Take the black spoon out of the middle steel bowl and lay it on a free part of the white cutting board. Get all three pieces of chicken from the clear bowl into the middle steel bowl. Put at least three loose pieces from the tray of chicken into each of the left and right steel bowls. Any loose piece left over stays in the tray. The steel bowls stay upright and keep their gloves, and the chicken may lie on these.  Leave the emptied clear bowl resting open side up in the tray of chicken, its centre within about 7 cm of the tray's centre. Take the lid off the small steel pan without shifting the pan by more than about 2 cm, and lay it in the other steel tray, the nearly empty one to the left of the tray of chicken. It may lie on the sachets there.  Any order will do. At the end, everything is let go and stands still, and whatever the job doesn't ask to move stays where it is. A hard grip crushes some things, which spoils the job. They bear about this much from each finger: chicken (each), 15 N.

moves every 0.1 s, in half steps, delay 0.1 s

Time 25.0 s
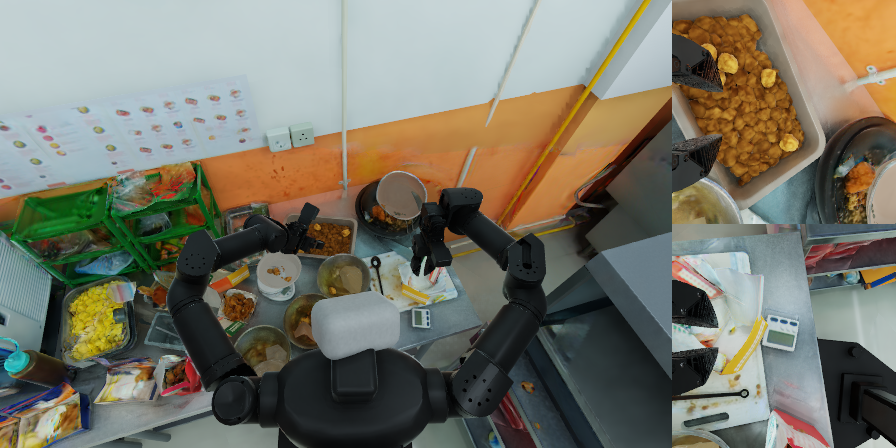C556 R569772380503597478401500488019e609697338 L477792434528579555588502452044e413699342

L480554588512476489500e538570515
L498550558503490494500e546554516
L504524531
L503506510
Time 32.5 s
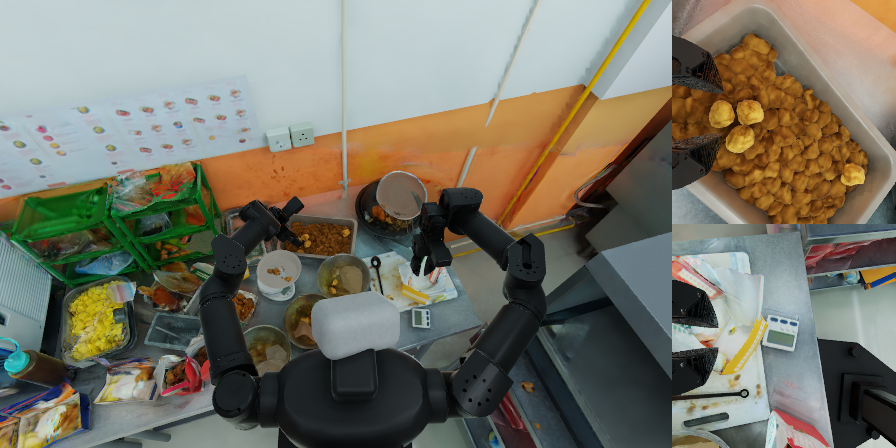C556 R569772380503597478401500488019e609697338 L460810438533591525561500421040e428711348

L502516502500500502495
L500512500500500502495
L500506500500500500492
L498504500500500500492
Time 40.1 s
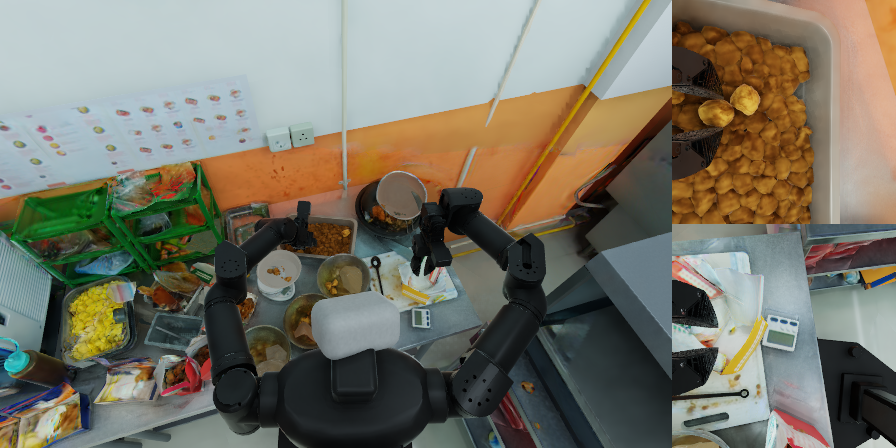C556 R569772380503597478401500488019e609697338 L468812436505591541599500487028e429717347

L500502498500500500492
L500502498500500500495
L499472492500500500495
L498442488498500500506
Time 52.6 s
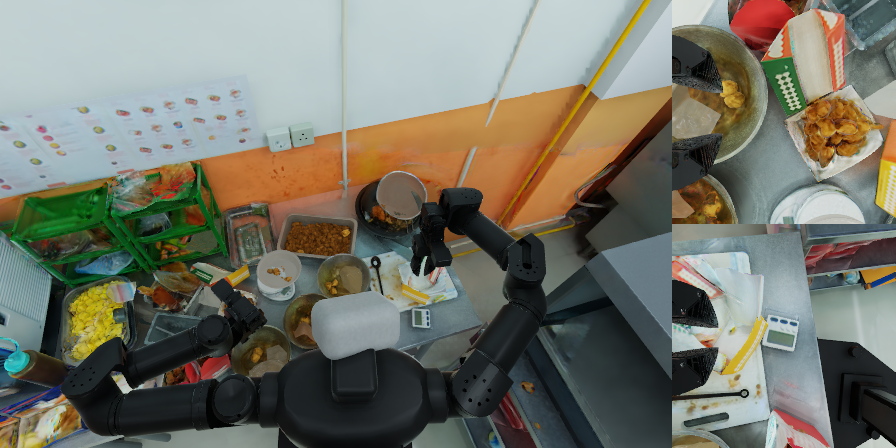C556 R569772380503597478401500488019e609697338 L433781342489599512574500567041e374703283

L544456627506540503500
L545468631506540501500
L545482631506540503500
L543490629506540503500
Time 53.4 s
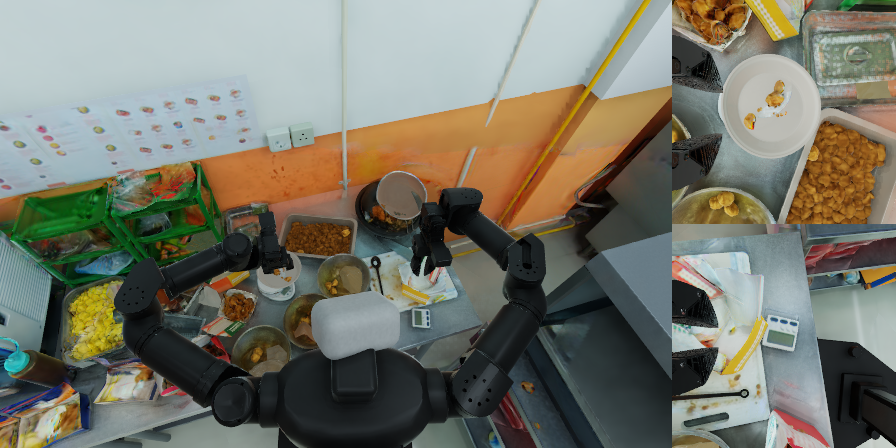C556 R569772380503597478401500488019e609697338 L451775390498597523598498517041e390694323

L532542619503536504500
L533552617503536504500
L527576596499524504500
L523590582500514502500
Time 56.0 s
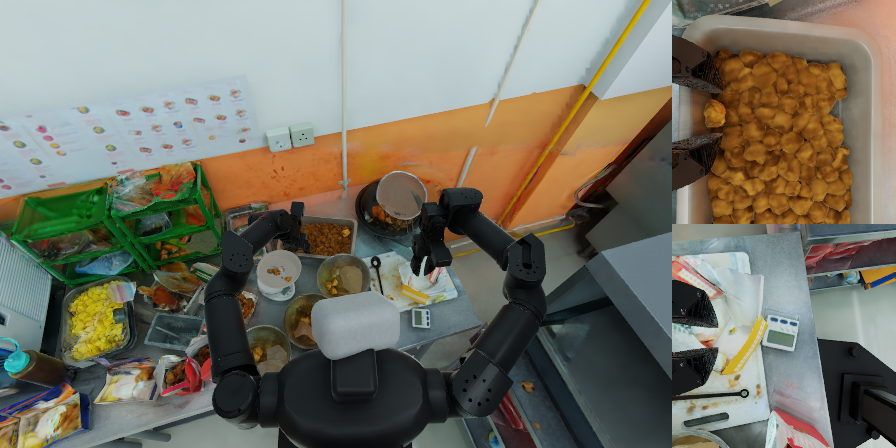C556 R569772380503597478401500488019e609697338 L461812427503596526599500487038e431709349

L502502500500500500492
L500502498500500500492
L500502498498500500492
L500502498498500500492
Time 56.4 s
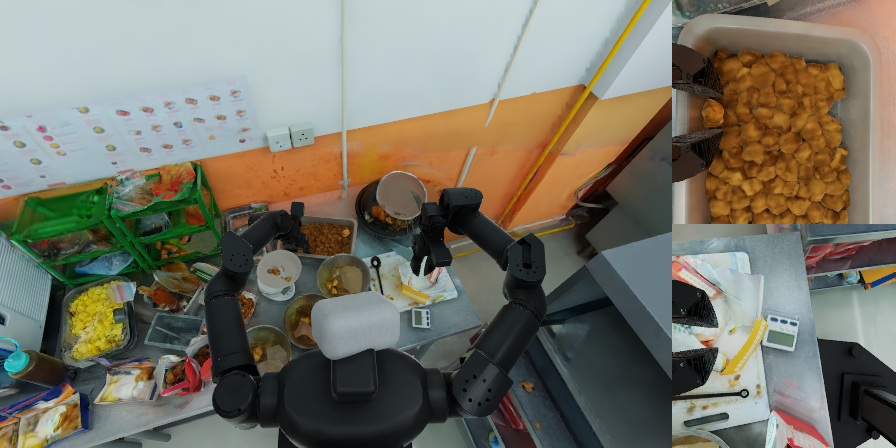C556 R569772380503597478401500488019e609697338 L461813428504596526599500487030e431709349

L500502498500500500492
L501502496500500500492
L501502496498500500492
L500502498498500500495
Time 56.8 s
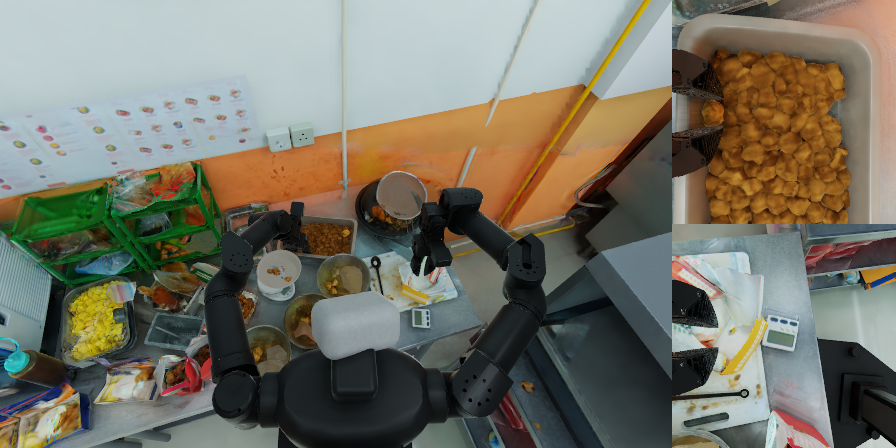C556 R569772380503597478401500488019e609697338 L461813428503596526599500487026e431709349

L500502498500500500495
L503474506500500500506
L504446515
L500400514498486500500
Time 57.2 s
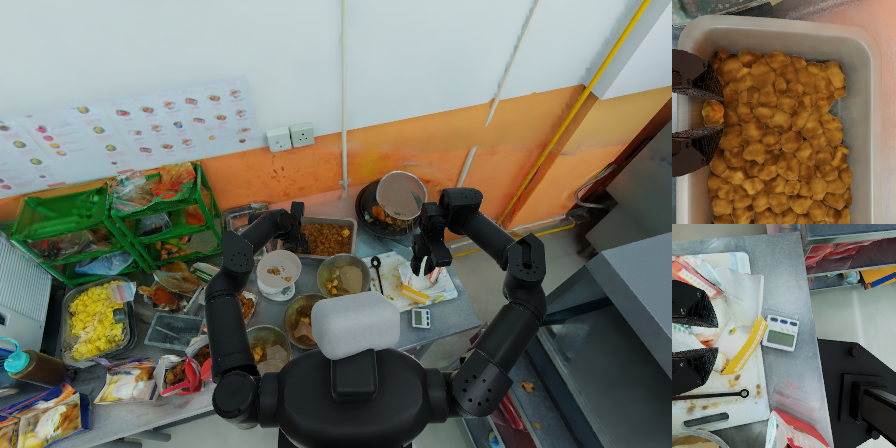C556 R569772380503597478401500488019e609697338 L462809427503597524599500487026e430707349

L495372505496472497500
L481388459491458493500
L469420415489448492500
L459456382487452492500
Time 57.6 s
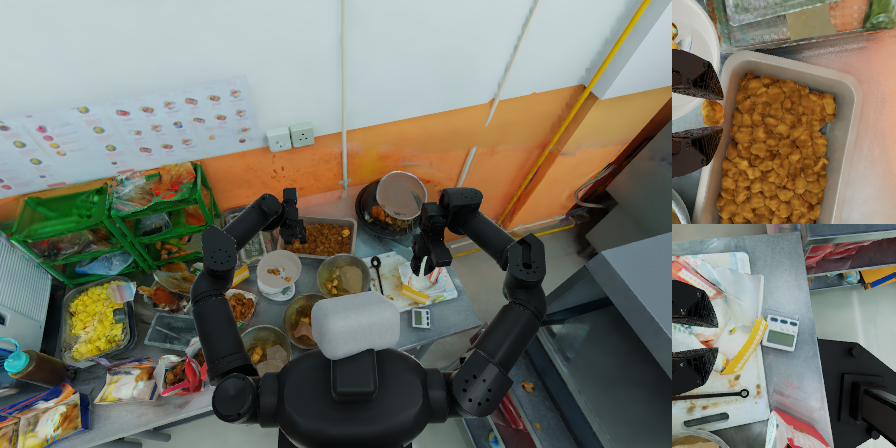C556 R569772380503597478401500488019e609697338 L457790419499598517598498517026e418700343

L465468372489458490500
L463480372491462493500e387512412
L463486372491466495500e401516408
L465494370491468493500
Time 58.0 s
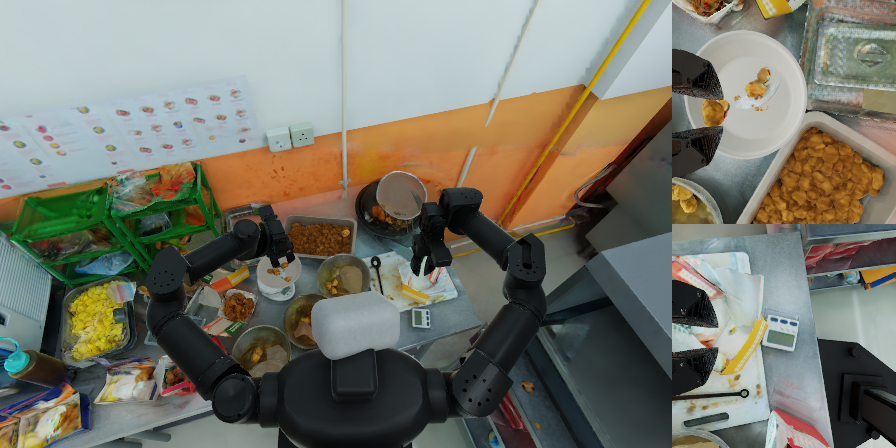C556 R569772380503597478401500488019e609697338 L449787392499600509589497545026e394700327

L463498372493470495500
L461506370493470495500
L461512368493472495500
L459520369492472497500
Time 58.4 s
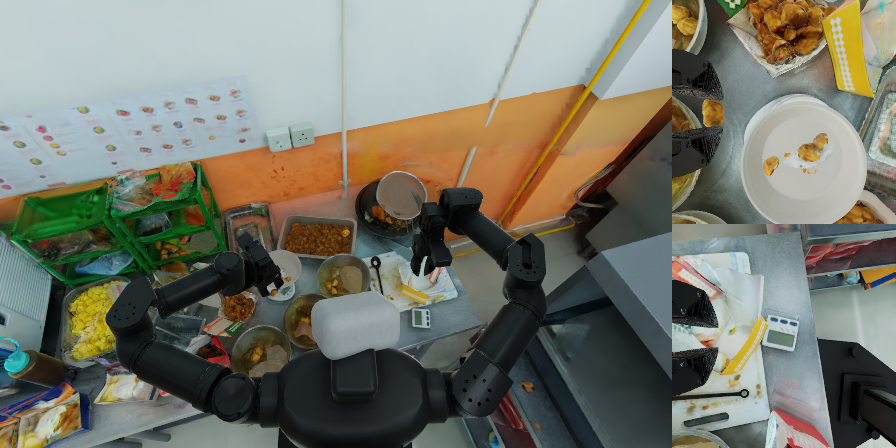C556 R569772380503597478401500488019e609697338 L442787369501600504579497561026e382702309

L459524371492472497500
L460534374492474497500
L460540378492474497500
L466560391494482497500
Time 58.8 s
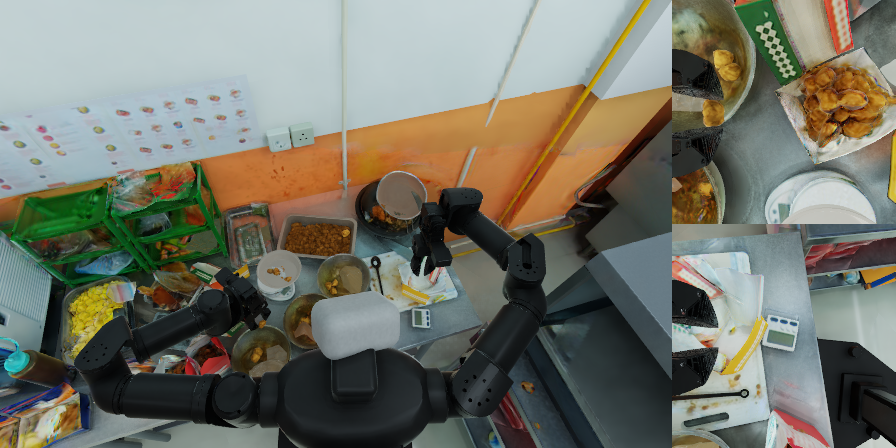C556 R569772380503597478401500488019e609697338 L433794341503600498565499576026e374704285

L470578405496488497500
L484572441496494499500
L492556473
L496532499500498500514
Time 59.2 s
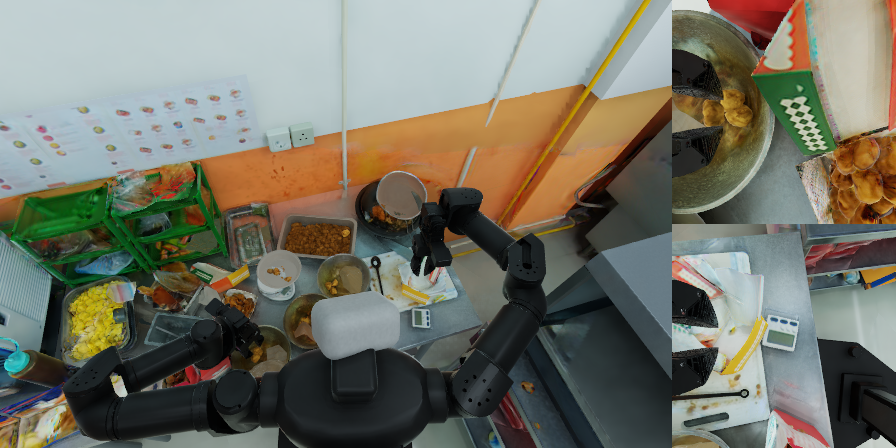C556 R569772380503597478401500488019e609697338 L430808328505600497561500579026e373705274

L494516501500498500511
L495506505502500502508
L495502505
L497500506
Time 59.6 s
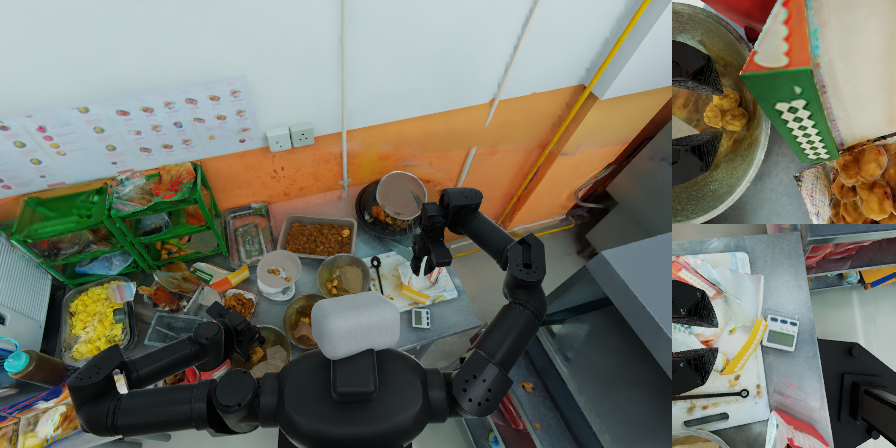C556 R569772380503597478401500488019e609697338 L430810328504600496561500579036e373706276

L497498506
L497498506
L499498506
L499500506
L499500504
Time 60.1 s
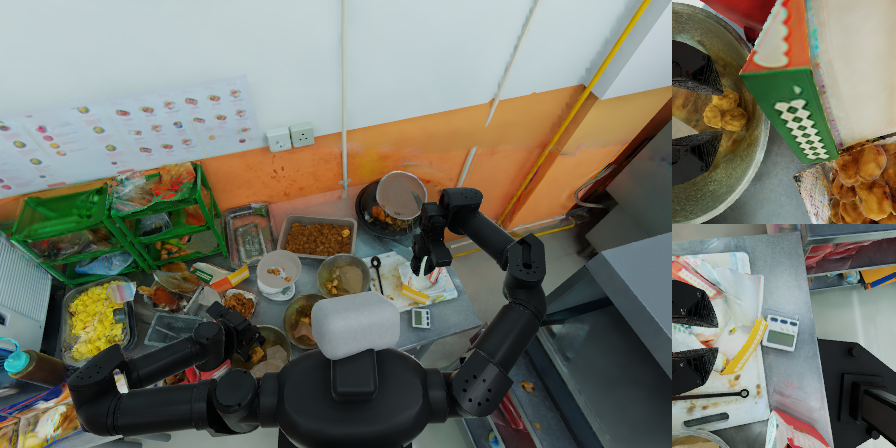C556 R569772380503597478401500488019e609697338 L430810328504600497561500579036e373706276

hold
hold
L499472504
L499444504
L507416523502516498500
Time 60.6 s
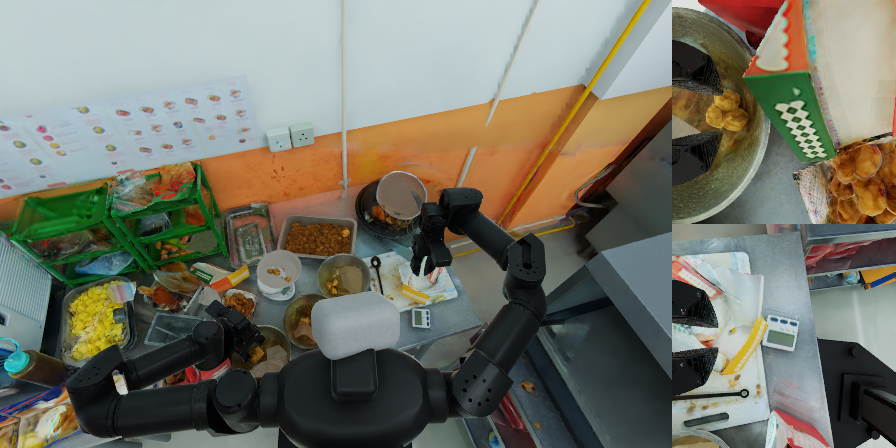C556 R569772380503597478401500488019e609697338 L429805328503600496561501579036e373705275

L511406538502532498500
L510422558504552499500
L512444564506564499500
L512462564504570499500
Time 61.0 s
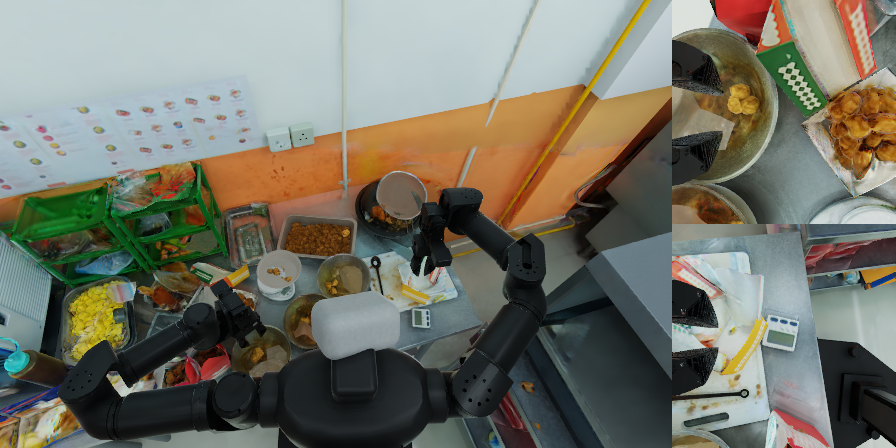C556 R569772380503597478401500488019e609697338 L432790336504600495584499554036e374704280

L514472562504572499500
L514480564504572501500
L517484567502572500500
L519488567502574498500
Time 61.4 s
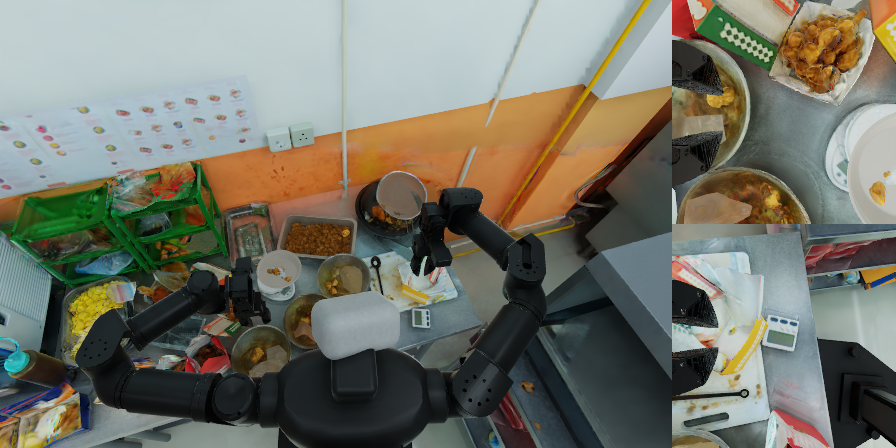C556 R569772380503597478401500488019e609697338 L435786345502600495599498510036e376703295

L517492567504574499500
L517494567504572501500
L519496567502572500500e561476601
L522498561502568498500e561482587
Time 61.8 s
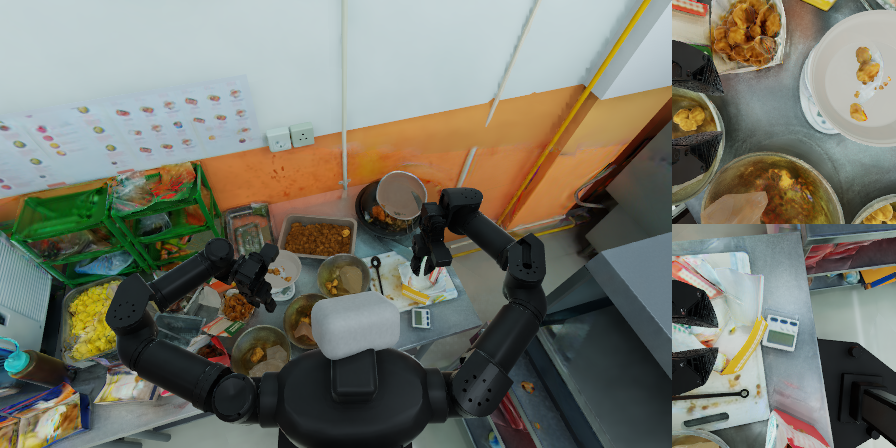C556 R569772380503597478401500488019e609697338 L439785358501600496590497457036e385701315

L515496556502562500500
L519498551500558500500
L528500548500558498500
L521498551502568500500e525448522
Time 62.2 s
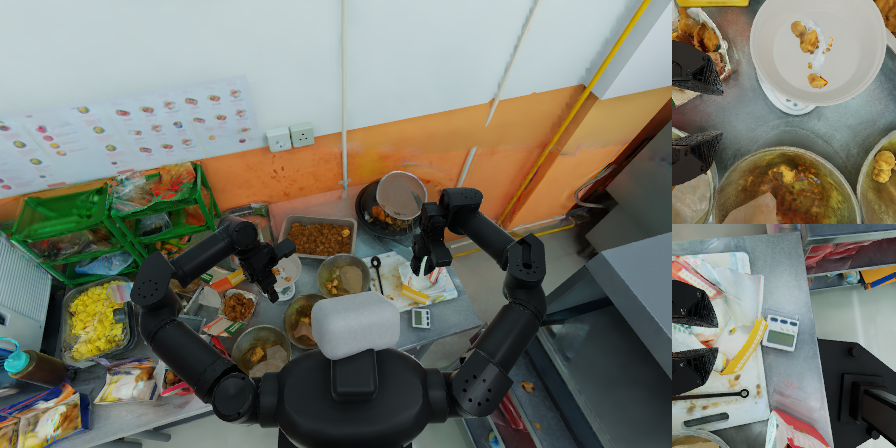C556 R569772380503597478401500488019e609697338 L442786369501600497564497423036e395698328

L521500557502580500500e522436513
L525500566502596500500e521426509
L525500568500612502500e521428507
L520504559497622506500e521438507
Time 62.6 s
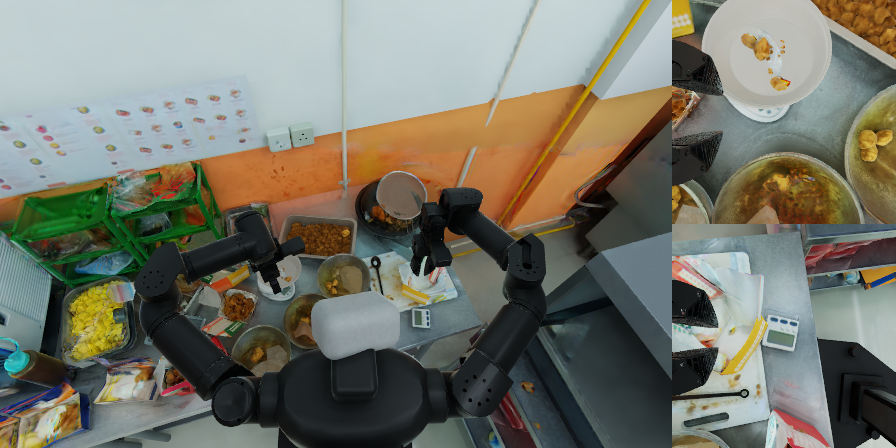C556 R569772380503597478401500488019e609697338 L447787381504600502533501406036e398691331

L510512548494622511500e519456507
L497522538494612513500e517478510
L491528537497590510500
L494530533499548504500
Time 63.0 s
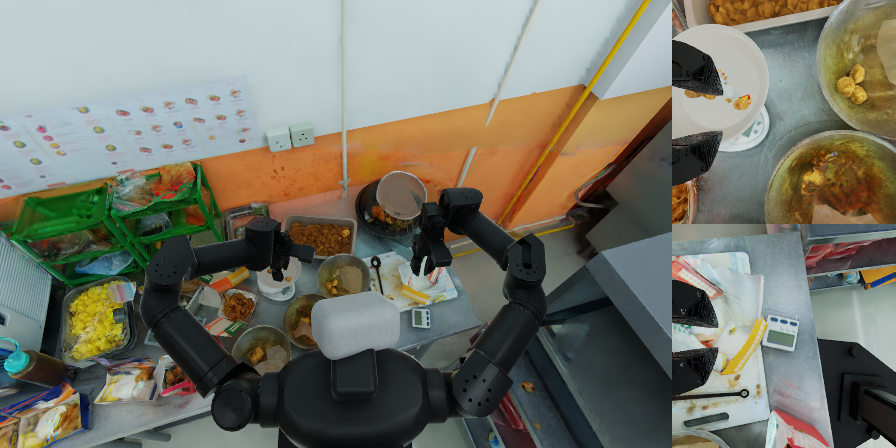C556 R569772380503597478401500488019e609697338 L450789391501600500460500409036e401686333

L500532528500520502500
L502524512500508500500
L502512502
L500504498
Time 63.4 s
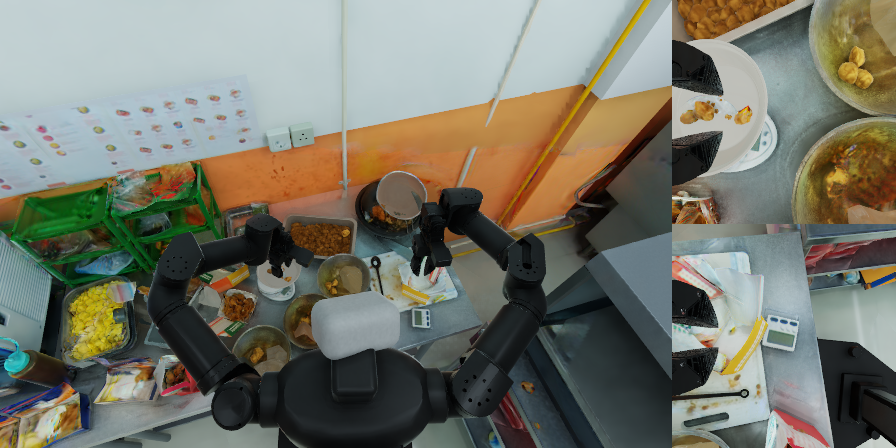C556 R569772380503597478401500488019e609697338 L451793395500600501452501413036e403687335

L500502498
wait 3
L501514496498514502500
L503526494498530502500
L501550492498534502505
L501568494500534500505
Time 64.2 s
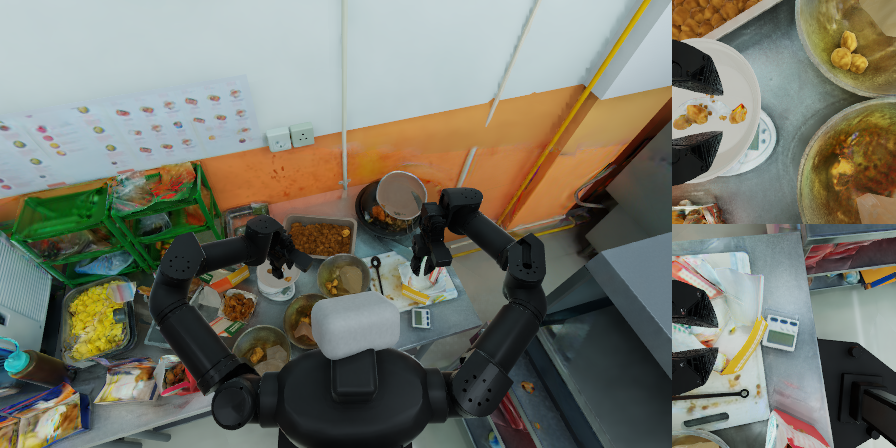C556 R569772380503597478401500488019e609697338 L452798394500600500437500422036e404689336

L499558494498520500500
L497540496
L499520504500500500492
L500512500500500502495
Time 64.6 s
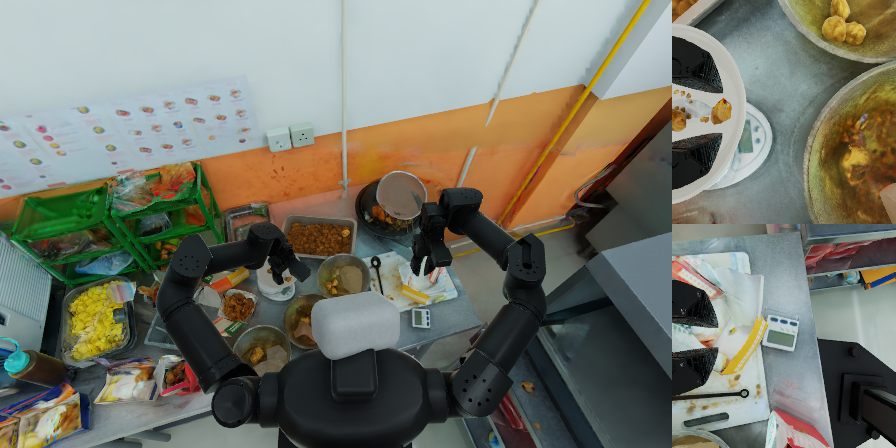C556 R569772380503597478401500488019e609697338 L452807394500600499431500428039e406693338

L498504502502500502492
L498502502502500500492
L500500500500500500492
L500500502500500500492
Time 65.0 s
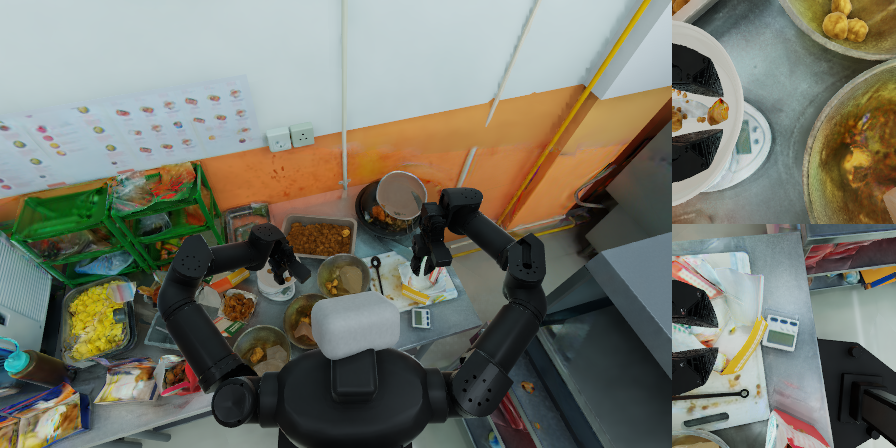C556 R569772380503597478401500488019e609697338 L452808394500600500431500428030e406694338

L500500502500500500492
L500500500500500500492
L500500500500500500492
L500500500500500500492
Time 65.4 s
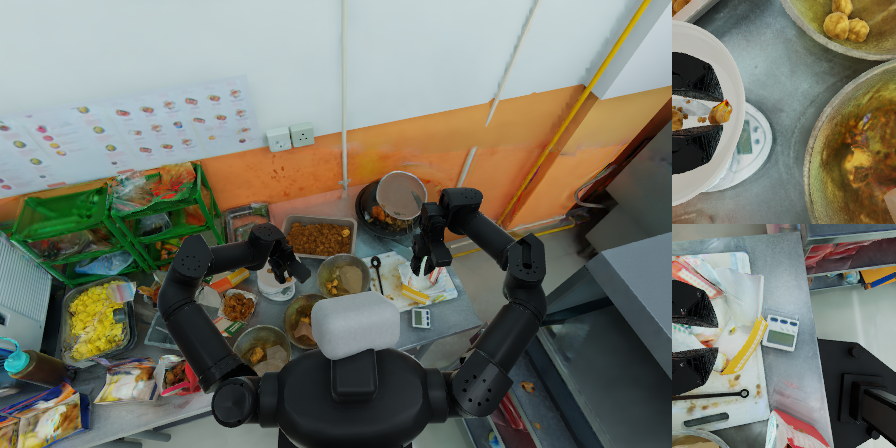C556 R569772380503597478401500488019e609697338 L451808394500600500431500428020e406694338

L500500500500500500492
L500500500500500500493
L500500500500500500494
L500500500500500500495
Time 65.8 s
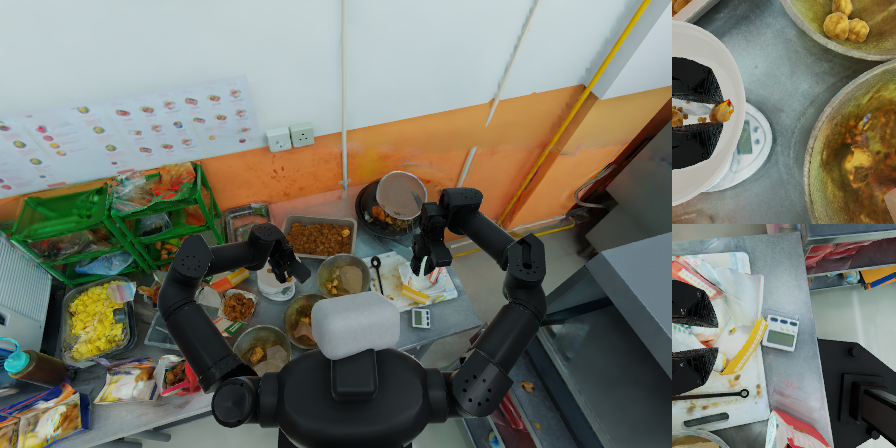C556 R569772380503597478401500488019e609697338 L451808394500600500431500428016e406693338

L498474502500500500495
L496448503500500500506
L506430497500476500500
L520426487500454502500
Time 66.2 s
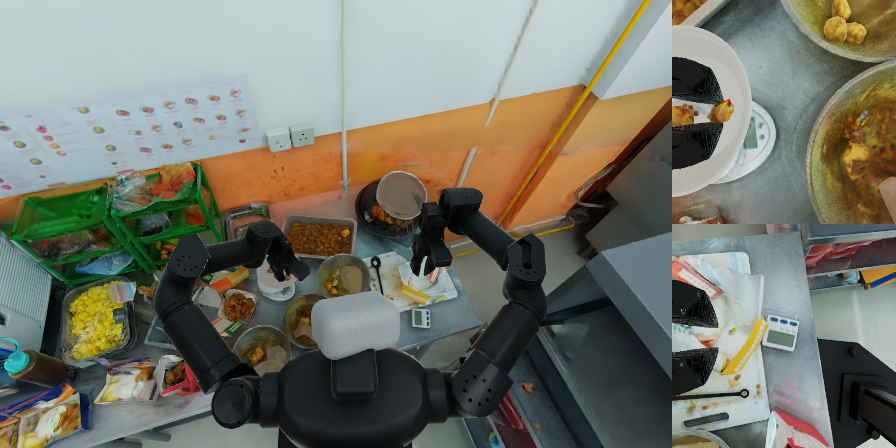C556 R569772380503597478401500488019e609697338 L451802393499600499434499425016e405691337

L534442472499442504500
L539458467501436504500
L546474458499436506500
L550482458499436506500
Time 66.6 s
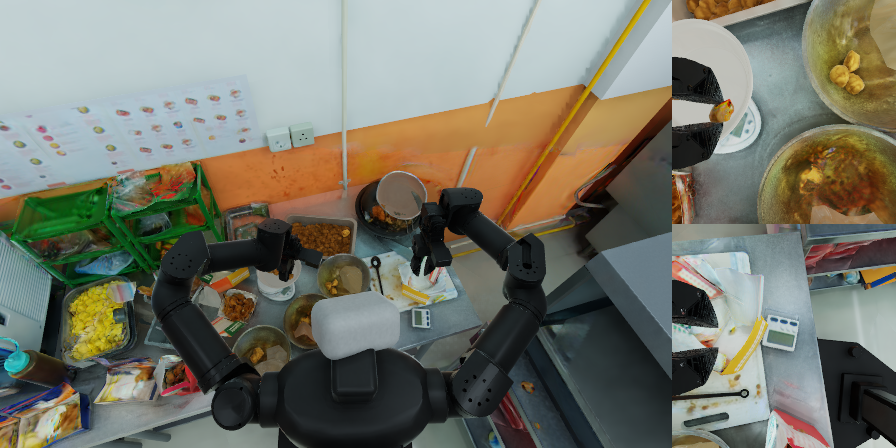C556 R569772380503597478401500488019e609697338 L456792387496600497479496402016e408688338

L552490457499434504500e540548532
L554494455499434504500e542576532
L554500459498440502500
L553504465498446500500
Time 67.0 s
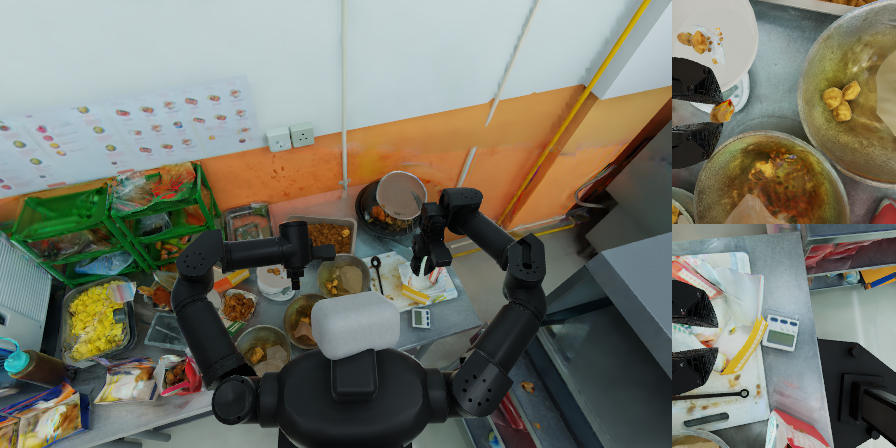C556 R569772380503597478401500488019e609697338 L463791378493600495521496402016e415695343

L542504471500444502500
L536506469499438504500e539466513
L544512457499422506500e533446508
L544518457500406512500e526440503
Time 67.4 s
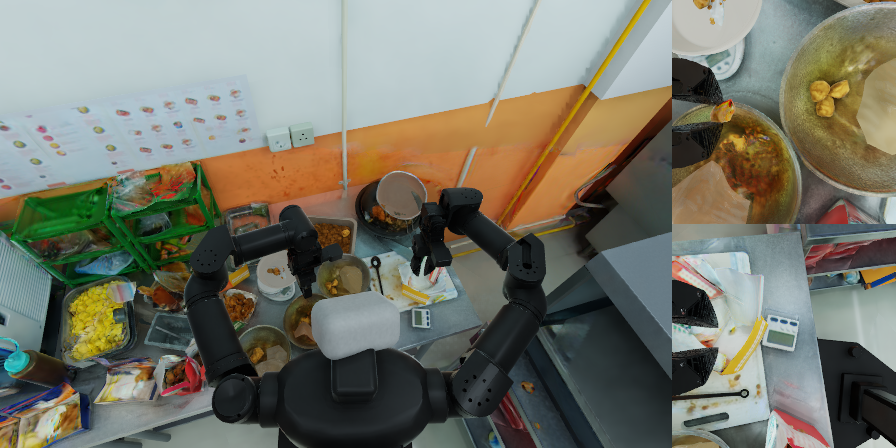C556 R569772380503597478401500488019e609697338 L473794370497600491549493413015e422696346

L536532456500394516500e514454500
L524548455497390520500e502474498
L508576453495406522500e498508500
L498596451494432517500
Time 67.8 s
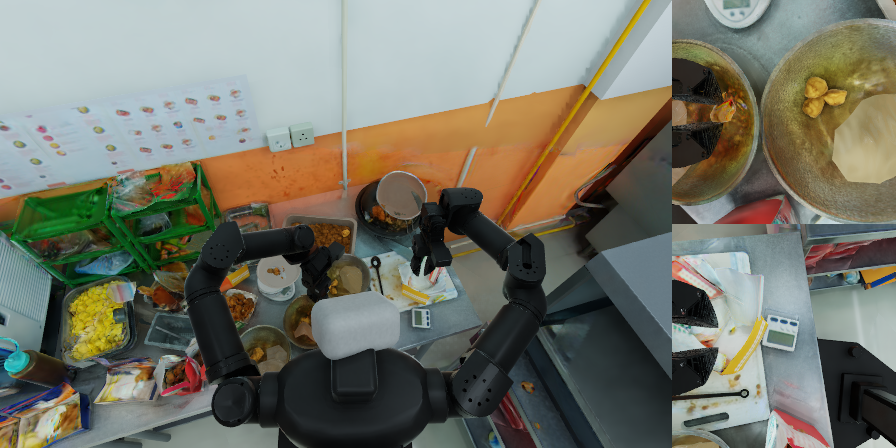C556 R569772380503597478401500488019e609697338 L482801364497599489590498457015e424693347

L501580464495472507500
L503554480
L503528496500500500514
L500514500500500500512
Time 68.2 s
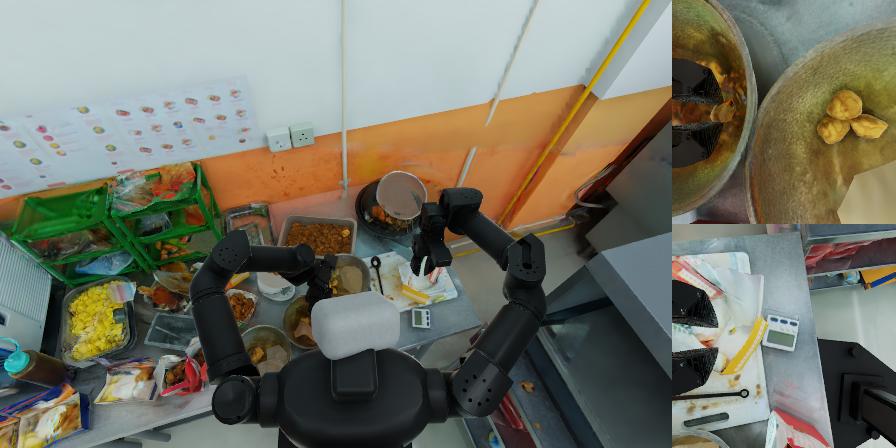C556 R569772380503597478401500488019e609697338 L482814359496599486595500468017e424698347

L502506502502500500509
L500502502e494510497
Le494510497
hold
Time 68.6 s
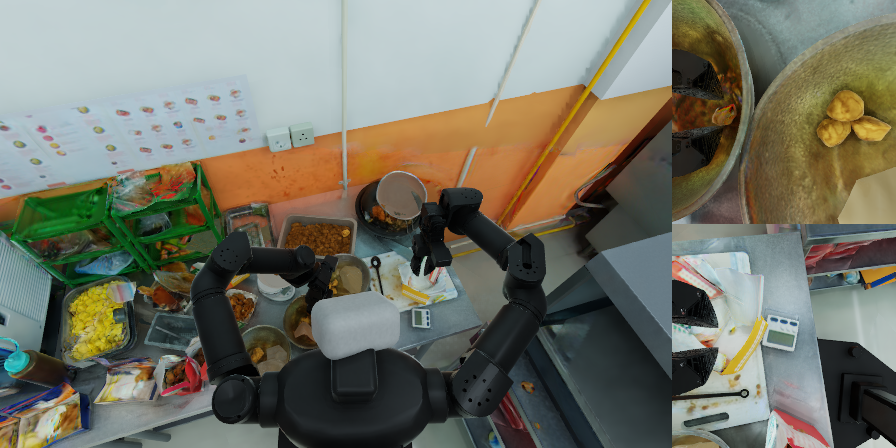C556 R569772380503597478401500488019e609697338 L482814359495599487595501468026e424700347

hold
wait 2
L500476502
L499454504
L487430522500510498500
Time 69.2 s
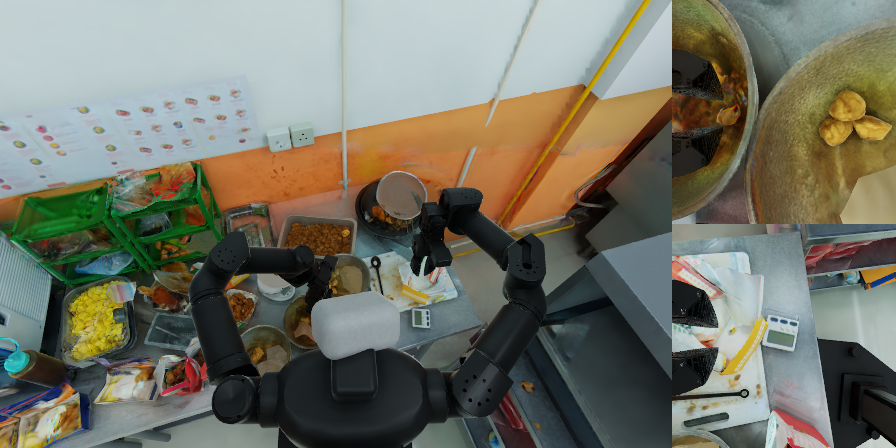C556 R569772380503597478401500488019e609697338 L482810359495599487595500468026e423697347

L473418537503520496500
L453424562507530495513
L440436573507538495513
L431450582507542495513
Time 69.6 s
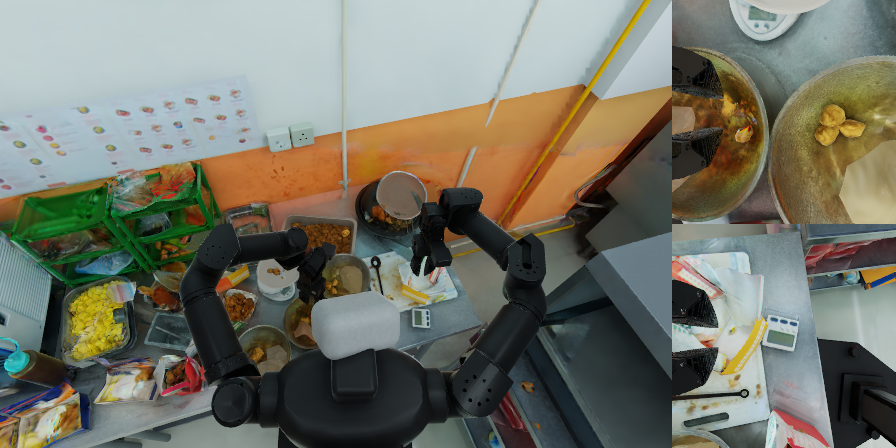C556 R569772380503597478401500488019e609697338 L472796368495599489585498447035e420692345

L428460585507546493507
L433472578505542493506
L440480571503540492500
L445486565503542492505e476478485
